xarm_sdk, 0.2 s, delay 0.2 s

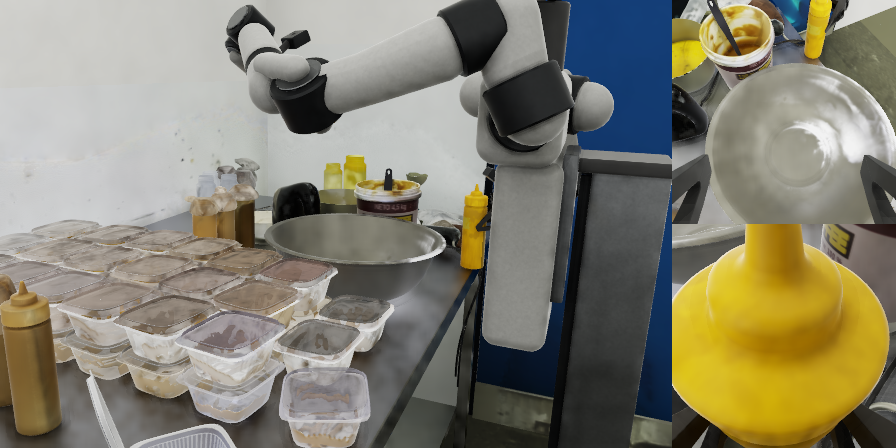R 150 -510 112, 73 47 -49, 53 -85 -1, 55. L 448 -149 407, -37 -70 -61, -89 46 1, 87. Camera -99 957 486, 38 -89 -25, -92 -40 2
right.set_servo_cartesian([150.2, -510.2, 112.0, -178.6, -60.7, 31.0])
right.set_gripper_position(520)
left.set_servo_cartesian([447.9, -149.4, 406.5, 179.2, -52.4, -116.7])
left.set_gripper_position(826)

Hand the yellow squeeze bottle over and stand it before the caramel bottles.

right.set_servo_cartesian([171.6, -494.5, 191.9, -178.3, -60.4, 35.8])
right.set_gripper_position(133)
left.set_servo_cartesian([447.7, -149.5, 406.6, 179.1, -52.4, -116.6])
left.set_gripper_position(836)
